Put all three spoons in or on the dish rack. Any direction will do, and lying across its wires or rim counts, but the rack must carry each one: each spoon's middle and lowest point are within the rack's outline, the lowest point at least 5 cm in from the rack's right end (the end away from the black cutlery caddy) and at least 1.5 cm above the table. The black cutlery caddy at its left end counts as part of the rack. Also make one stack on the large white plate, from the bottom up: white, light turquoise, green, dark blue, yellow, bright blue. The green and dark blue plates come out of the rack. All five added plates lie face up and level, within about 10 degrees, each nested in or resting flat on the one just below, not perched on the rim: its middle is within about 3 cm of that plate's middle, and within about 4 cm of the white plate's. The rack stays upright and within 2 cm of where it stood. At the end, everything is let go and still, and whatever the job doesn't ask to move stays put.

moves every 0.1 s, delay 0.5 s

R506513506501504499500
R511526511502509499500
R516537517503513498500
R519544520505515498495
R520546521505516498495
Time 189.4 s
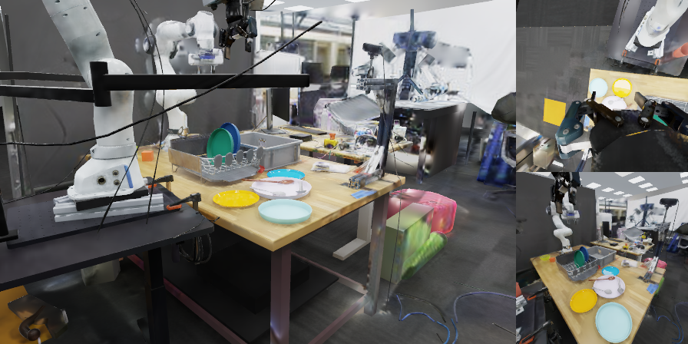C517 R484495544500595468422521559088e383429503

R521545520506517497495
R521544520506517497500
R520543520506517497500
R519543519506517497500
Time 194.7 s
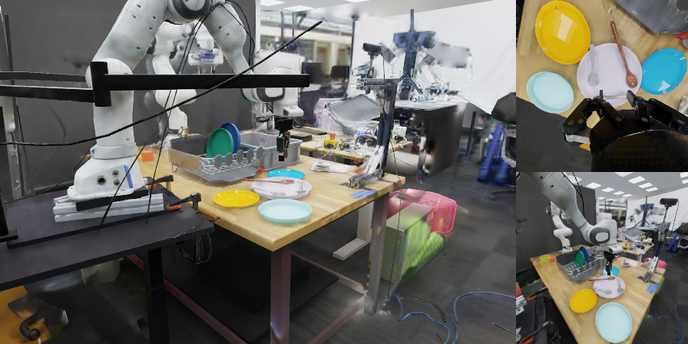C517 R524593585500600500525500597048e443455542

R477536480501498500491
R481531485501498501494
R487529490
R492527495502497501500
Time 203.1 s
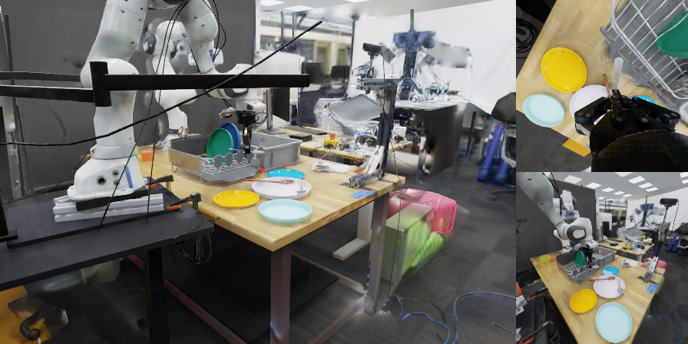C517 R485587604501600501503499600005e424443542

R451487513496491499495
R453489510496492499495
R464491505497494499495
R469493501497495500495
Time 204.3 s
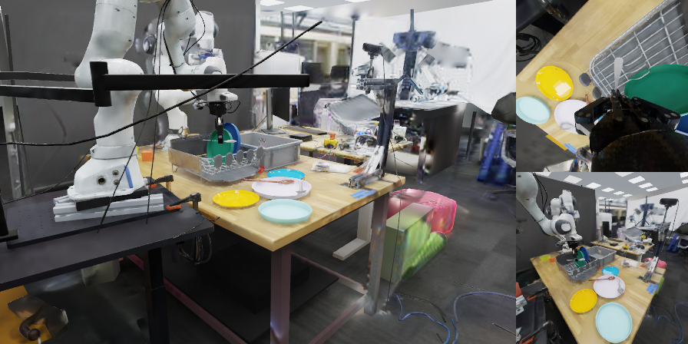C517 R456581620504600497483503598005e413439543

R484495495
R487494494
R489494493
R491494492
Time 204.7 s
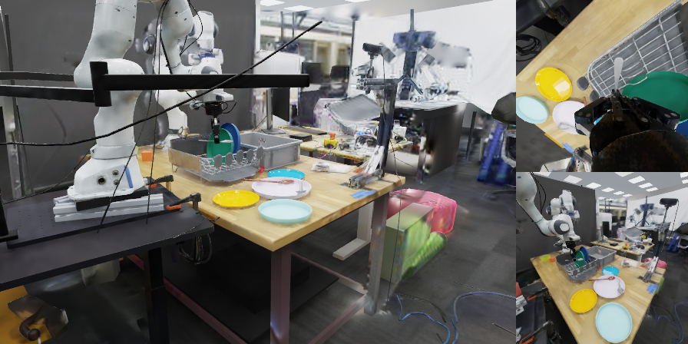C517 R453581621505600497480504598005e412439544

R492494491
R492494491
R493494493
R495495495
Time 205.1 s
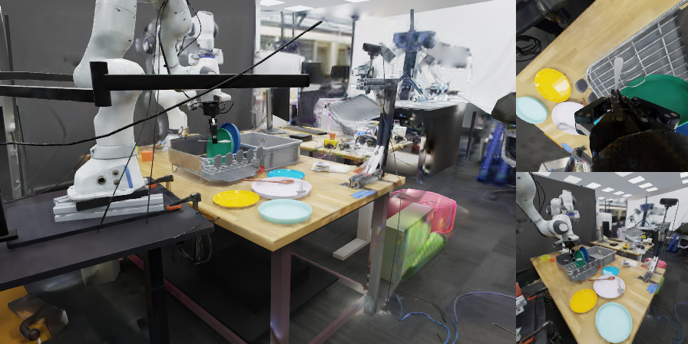C517 R451581622505600496479505598005e411439544

R497496497
R499499499
hold
hold
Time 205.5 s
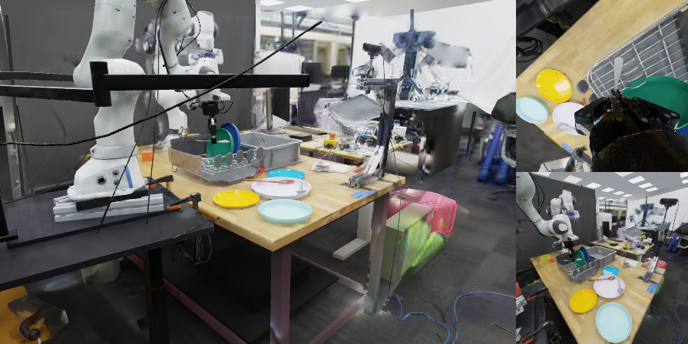C517 R449581620505600495479506598005e410438543

R500502501
R501502501
R501502501
R501502502
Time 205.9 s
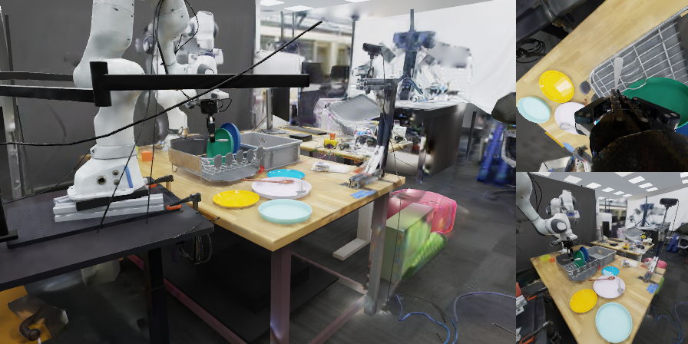C517 R449579619505600495479506598005e409437542

R501502502
R501502502
R501502502
R501502502
R501501502
R501501502
R501500502
R501500502
R501500502
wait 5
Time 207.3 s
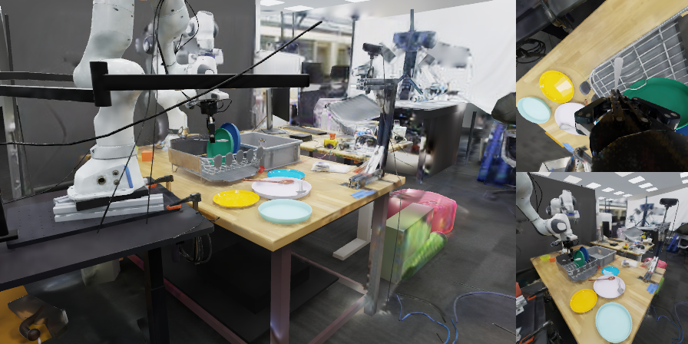C517 R449580619505600495479506598005e409437542

R501514505
R503528510
R504540514
R506549514
R508551512
R509546509
R509533507
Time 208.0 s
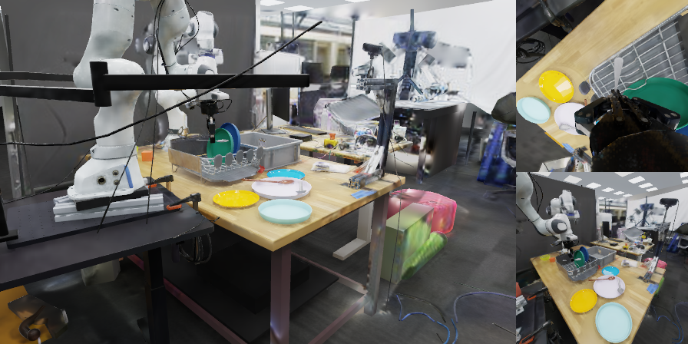C517 R449581620505600495479506598005e410438544

R508526505
R508520504500499497495
R507517502500499497495
R506514502501498497495
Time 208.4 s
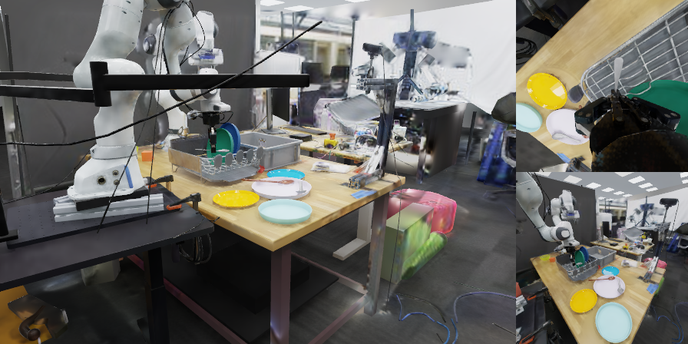C517 R449595622503600495480506598005e416445552

R505512501501498497495
R504511501501498497495
R504510500500498498495
R504508501
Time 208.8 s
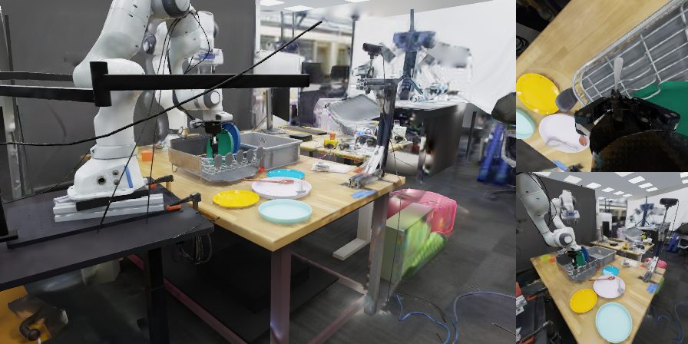C517 R451603623503600494480506598005e419450557

R504507501
R504507501501498497495
R504506501501498497495
R503505500501498497495
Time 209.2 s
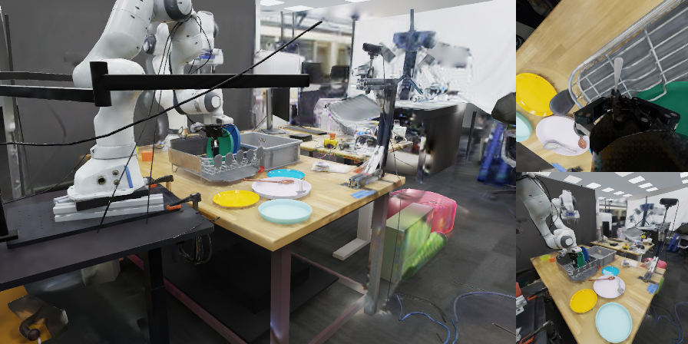C517 R451606623503600494480506598005e420452559

R503503501
R503501501
R503500501501499498514
R502500501501499498514
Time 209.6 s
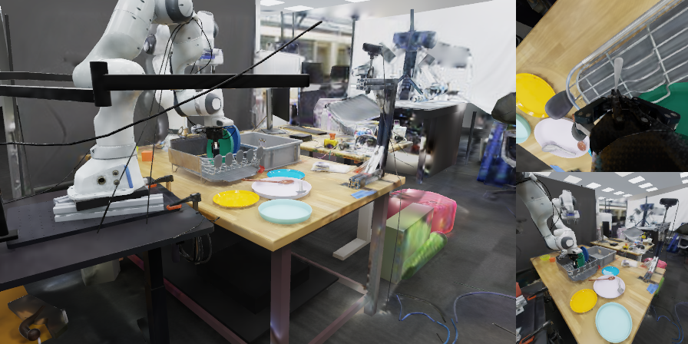C517 R452608623503600494480506598005e421453561

R501500500500499498513
hold
hold
hold
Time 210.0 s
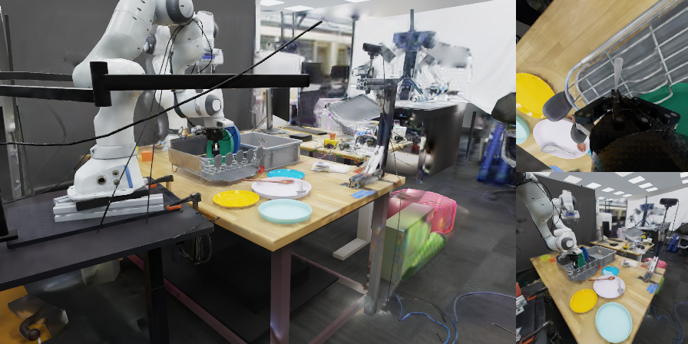C517 R452609623503600494480506598005e421454561

hold
hold
hold
hold
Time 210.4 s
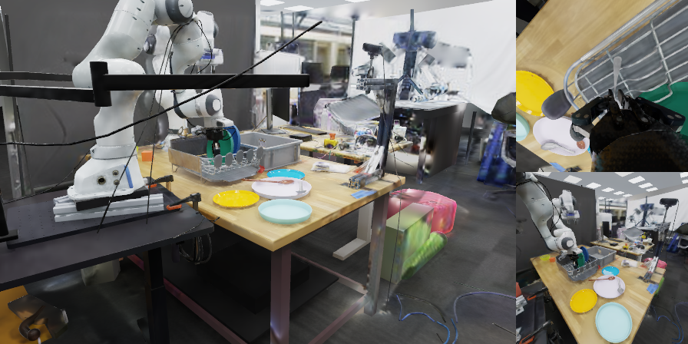C517 R452609623505600495479506598019e420454561

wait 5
R500475500501497501500
R499452499501493501500
R502430495500486501500
R503416488499480502500
R515421475499476503500
R526432465499474504500
R533456460498475504500
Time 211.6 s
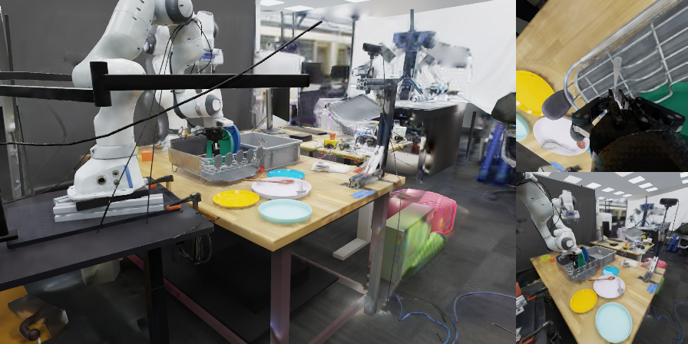C517 R453607624506600496478505597019e419451559

R534475461498476505500
R526489470499480505500
R525498477499481505500
R527502481499482505500
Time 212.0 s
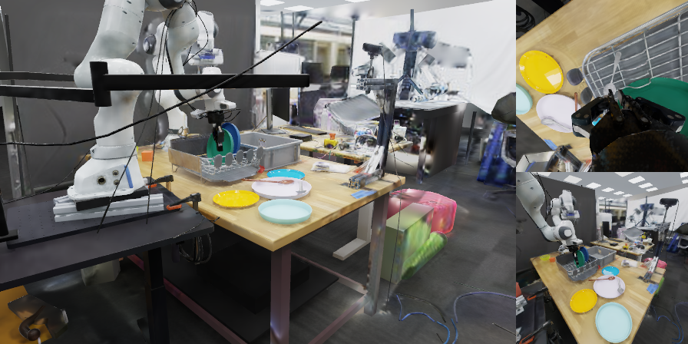C517 R457588623507600497461505592019e416443549

R531504483500482505500
R523504490500486505500
R527507493501487505505
R531509496501487505505
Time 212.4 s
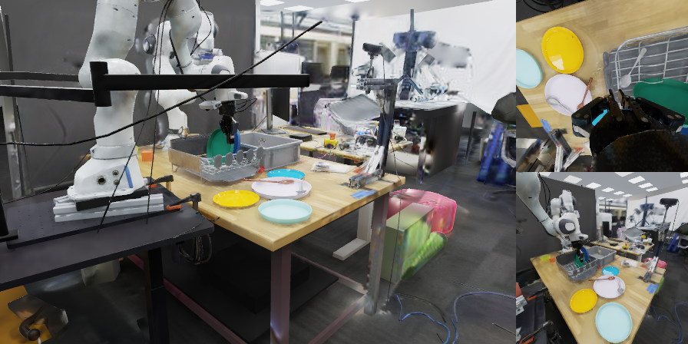C517 R471580612507600497440506580019e417438540

R538512495501486504500
R531510498502489504500
R534512497502490504500
R536513498502489504500
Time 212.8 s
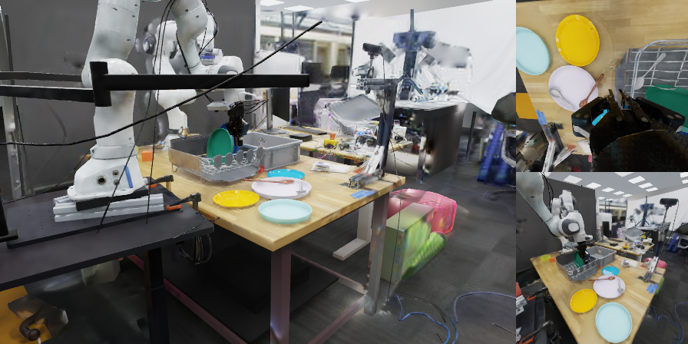C517 R479580605506600497430507571019e420439538

R541515497502488504500
R533513500502491504500
R535514499502491504500
R537515499502489504500
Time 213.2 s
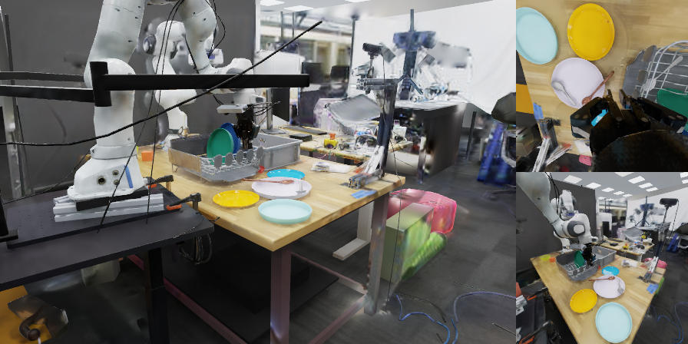C517 R490583601505600497421506561024e426442539

R542516498502488504500
R534514499502490504500
R535515499501490504500
R536516498501488505500
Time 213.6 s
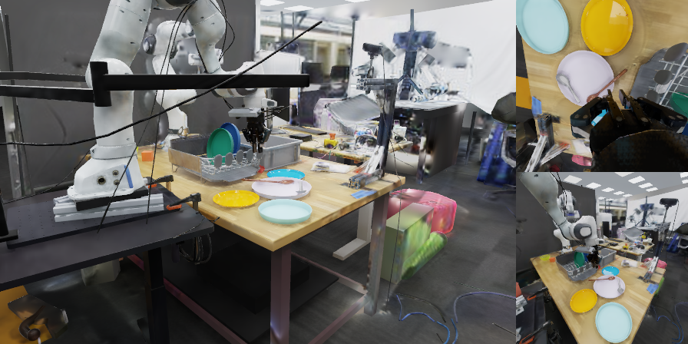C517 R501587598505600497416506554024e433446539

R540516497501486505500
R533513499501488505500
R535515498501488504500
R537516498501486504500
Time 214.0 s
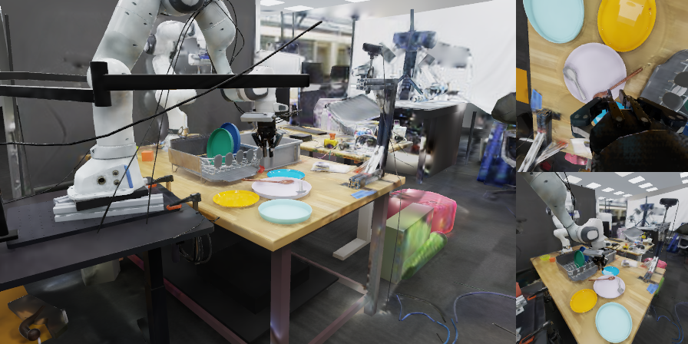C517 R512591595505600498411505546024e439451539

R540516497501485504500
R535514498501488504500
R532513498501489504500
R528511499501490504500
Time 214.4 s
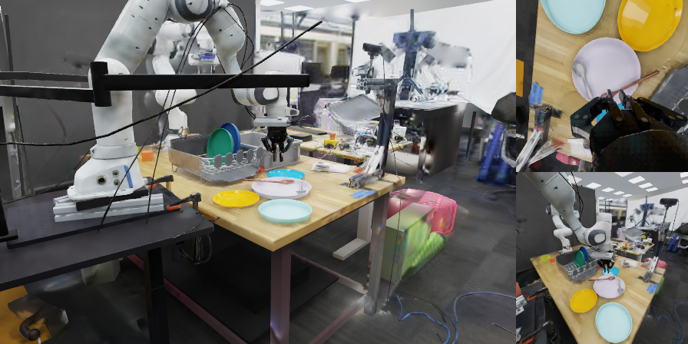C517 R522595592504600498407504536024e446456539

R525510500501490504500
R522508501501491503500
R519507501501492503500
R516506502501493503500
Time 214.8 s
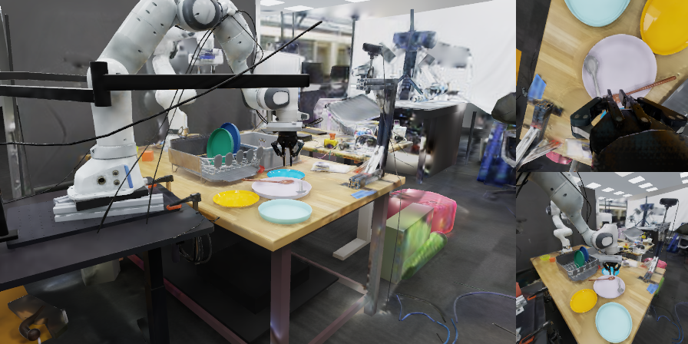C517 R532599589503600499403503525024e451462538

R513505502501494503500
R512504502501494503500
R511503501501495503500
R511503501501495504500
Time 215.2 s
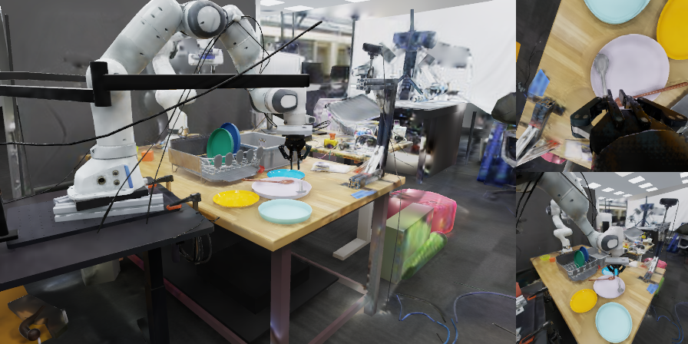C517 R538602588503600499402503519024e455467537

R509503502501495504500
R506502503501496503500
R504501503501497503500
R502501503501497503500
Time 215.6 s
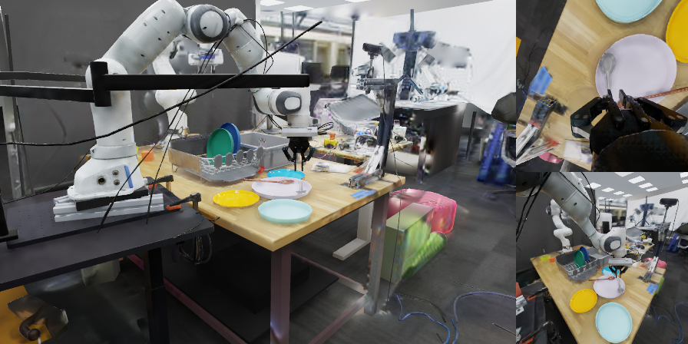C517 R541603587503600499401503515024e457470537

R502500503501497503500
R501500503501497503500
R502500503501498502500
R502500502
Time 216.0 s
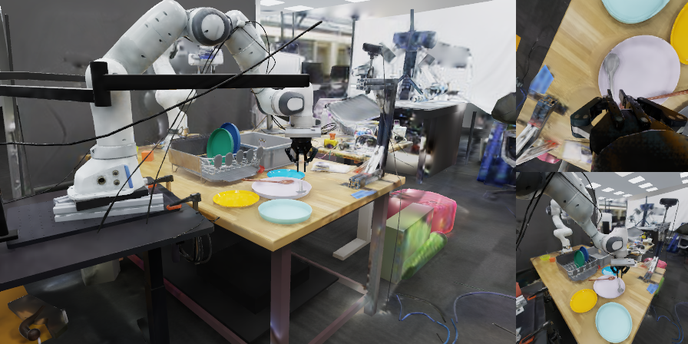C517 R543604587502600499401502513024e458472536

hold
hold
hold
hold
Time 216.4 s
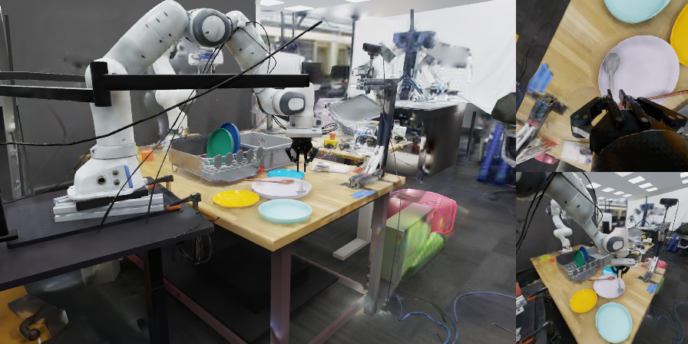C517 R543603587500600499401500511024e459472536

hold
hold
hold
R498514500500499500500
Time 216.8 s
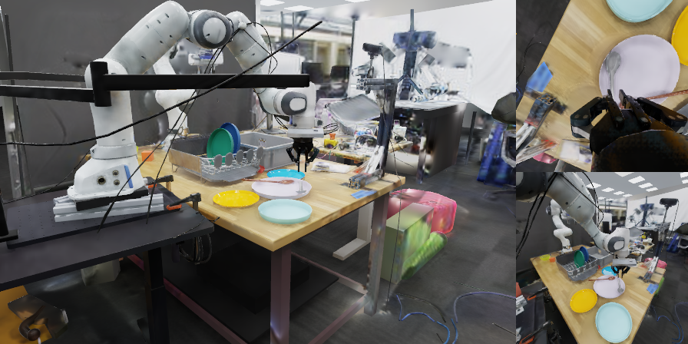C517 R544604588500600500401500511024e460473536

R496529501500497500500
R496537502500495500500
R500541503501496499500
R504540504501498498500
R507532504501499497500
R508525504501499497500
R508517503500499496500
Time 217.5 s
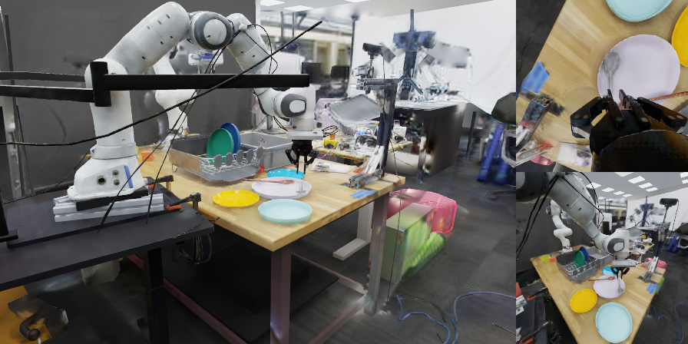C517 R542609587498600499400498509024e461476536

R508512503500499496500
R508508502500499496500
R507507502500499497500
R507505502500499497500
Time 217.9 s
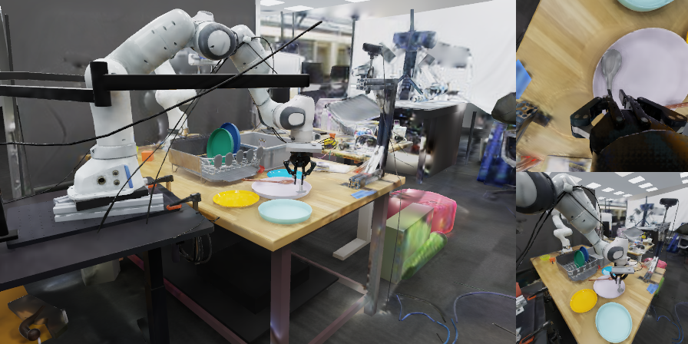C517 R541619587496600500400496508024e463482537

R506505501500499497500
R505504501500499497500
R504504501
R504504501499499497476
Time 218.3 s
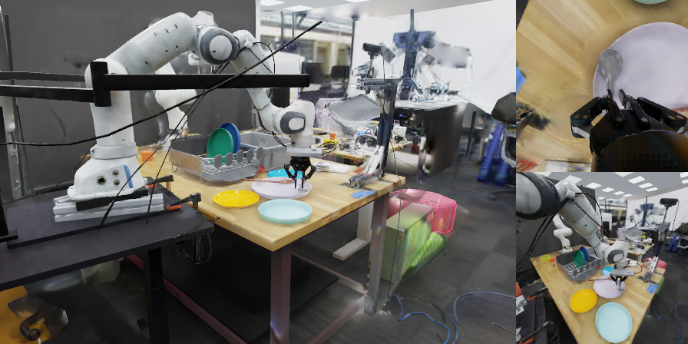C517 R541621588497600500400497507024e464485537

R504504501499500497476
R504504501499500497479
R502504500499500498489
R501504499
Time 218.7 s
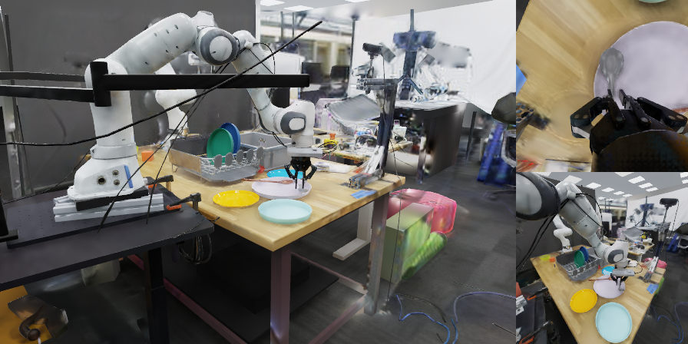C517 R542622588497600500400497507024e464485537

R501503499
R501503499
R501503499
R501503499
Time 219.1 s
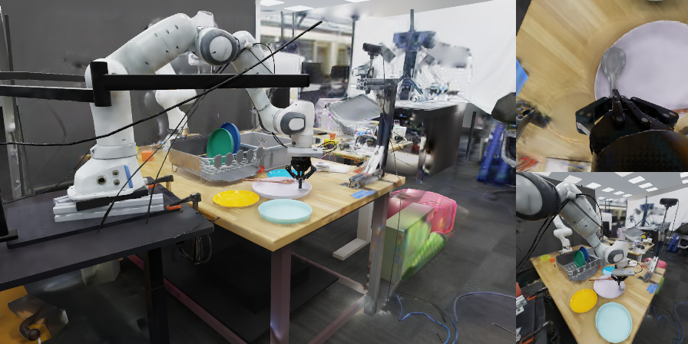C517 R542622588499600500400499506000e464485538

R501503499
R501503499
R501503499
R501503499
R501503499
R501503499
R501488499
R501473499
R500459498
R498446498
R494453496
R488466495499501503500
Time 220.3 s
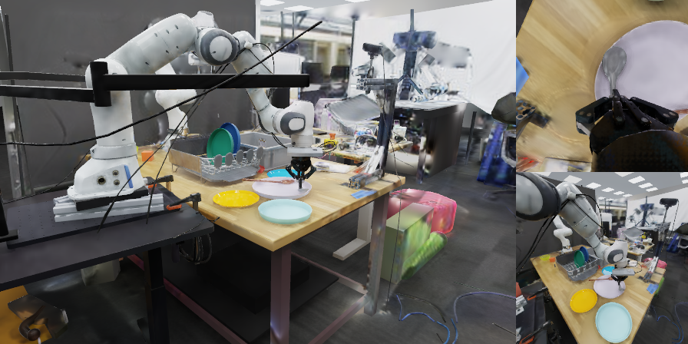C517 R542622588499600500400499506000e463485538

R484480494499501504500
R483489494500501504500
R484492495500501504500
R485491496500502504500
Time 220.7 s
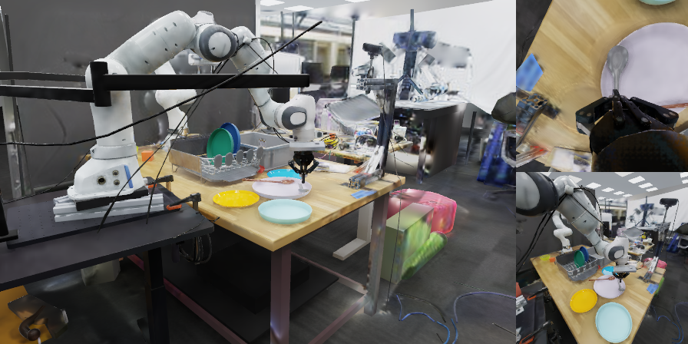C517 R546614590502600501400502506000e463482538

R488490497500502503500
R492490498
R495493498
R497497500
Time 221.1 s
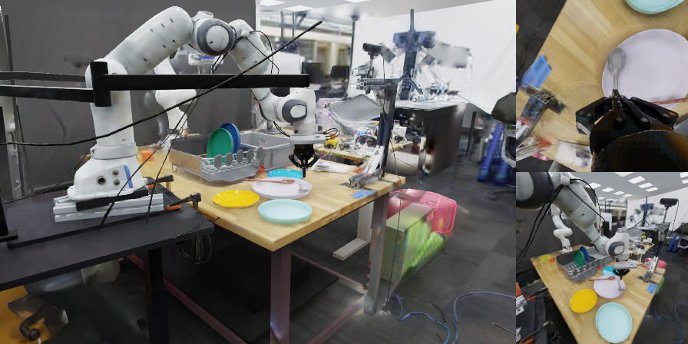C517 R545610589502600500400502505000e461478537

hold
R500503501
R502503502
R503503502
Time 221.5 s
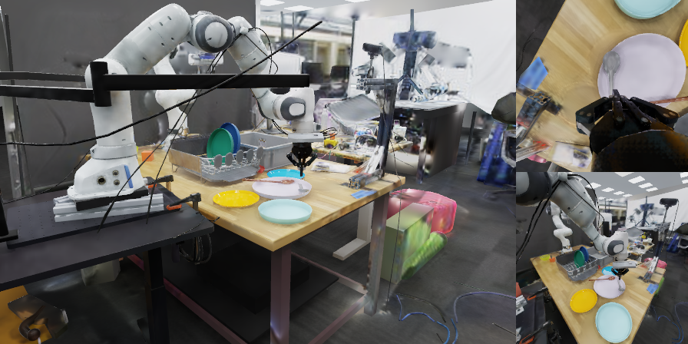C517 R543607588500600499400500506000e460476536

R503502502
R503502502
R503502502
R503502502
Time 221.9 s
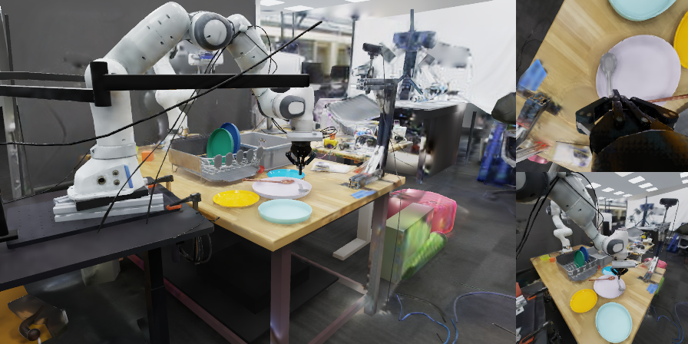C517 R542607588499600500400499507000e460474536

R503502502
R503502502
R503502502
R503502502
R502502501
R502501501
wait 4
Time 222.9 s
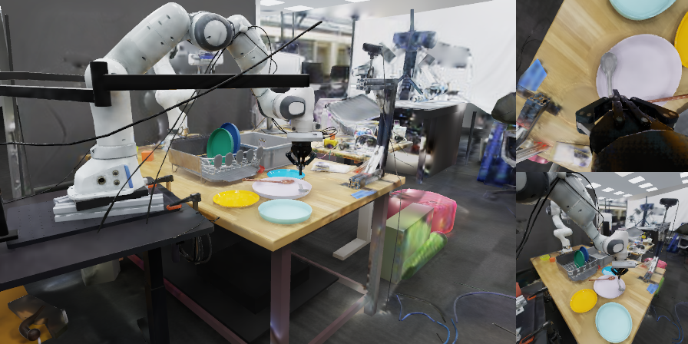C517 R542607588499600500400499507000e460475536

hold
hold
hold
R501511497500495497521
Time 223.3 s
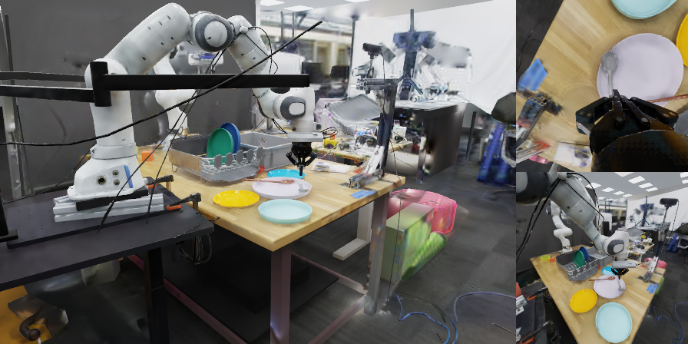C517 R543608588499600500400499507000e460476536

R501521495500491494521
R501521494500491494518
R500525492499491494514
R501523492498493495505
R501520492498493496500
R501514493498494496500
R502512494498495497500
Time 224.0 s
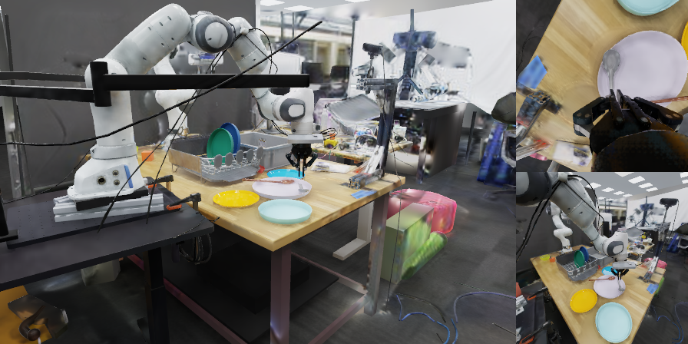C517 R543611589502600501400502504021e461477536

R503510495498496497500
R503510495498496497500
R504508496498496497500
R504508496499497497500
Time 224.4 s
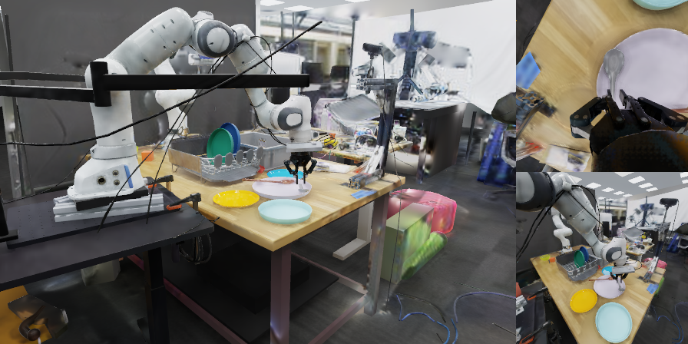C517 R543617588504600502400504501026e462480537

R505508496499497497500
R505507496499497498500
R505506496498497498500
R506505496498497498500
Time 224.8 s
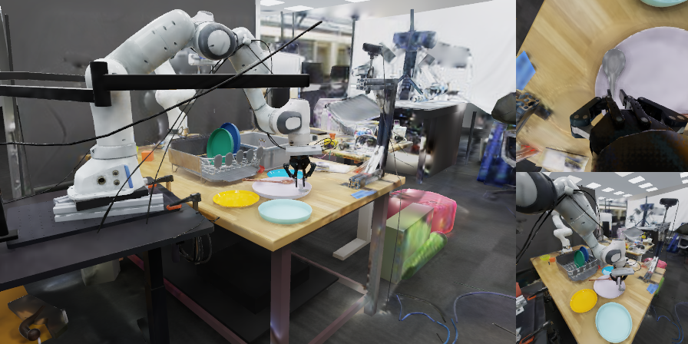C517 R542620588504600501400504500026e463482537

R505506496498497498500
R504506496498497498500
R504505496498497498500
R504503496498497498500
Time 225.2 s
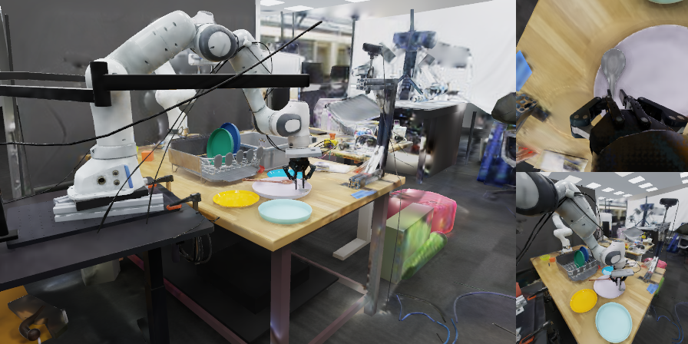C517 R542622588505600502400505500026e463483538

R505502496498497498500
R504502496498497498500
R504502496499497498500
R502502497
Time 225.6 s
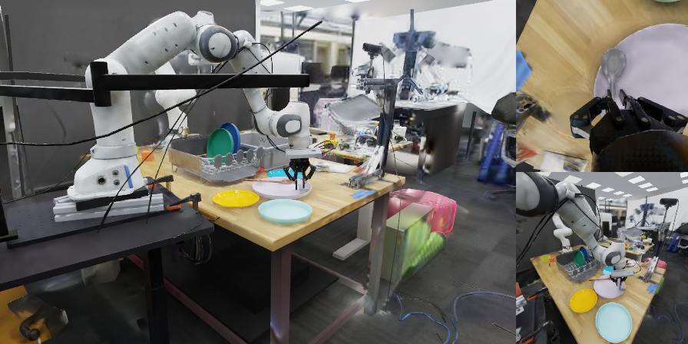C517 R542623588504600502400504500026e463483538

R501502498
R501502498
R500502498
R500502499
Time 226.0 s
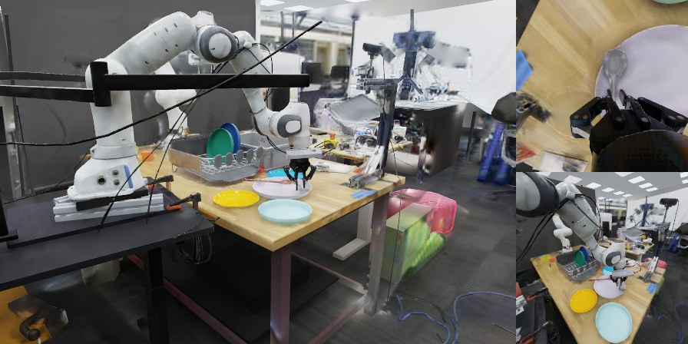C517 R543623587506600501400506498026e463484538

R499502499
R499502499
R499502499500500500474
R499502499500500500474
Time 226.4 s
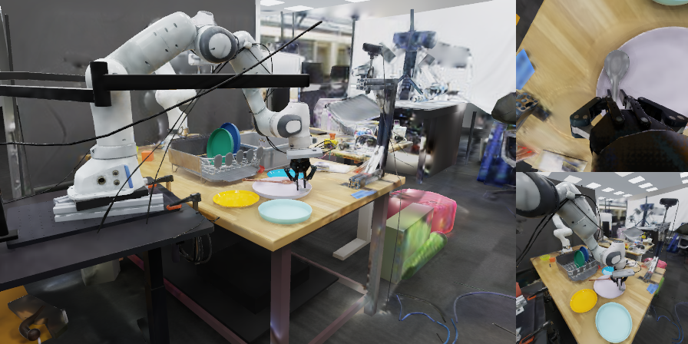C517 R543623587506600500400506497026e463484538

R498501499500500500477
R498499499500500500486
R498499499500500500486
R498499499500500500486
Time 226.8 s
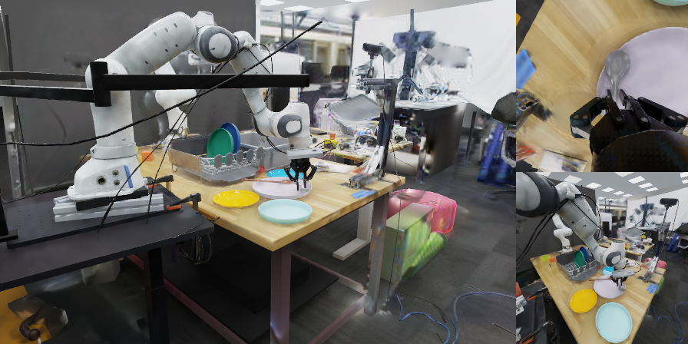C517 R544623587507600500400507497023e463484538

R498499499
R498499499
R497499499
R497499499
R497499499
R497499499
R497499499
R497499499
R497499499
R497499499
R497499499
R497499499
R498494499
R499488499500500502490
R499476499500500503490
R499464499500500505490
R498452499500501507490
R495444501500501508490
R493454502501501507490
R491467503501501506490
